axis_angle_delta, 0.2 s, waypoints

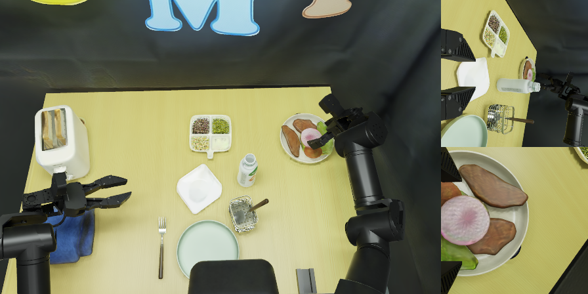R 637 -372 63, 28 29 -91, 71 -70 0, 104. L 394 284 217, 34 -84 -42, -93 -38 1, 37. Camera 47 22 1205, 43 -3 -90, -4 -100 1

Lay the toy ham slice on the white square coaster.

right position: 0.8 0.9 -2.6; rotation: -0.04 -0.13 -0.99 0.5; gripper: 9.7
left position: 0.0 0.0 0.0; rotation: 0.55 -0.53 -0.65 0.1; gripper: 3.8
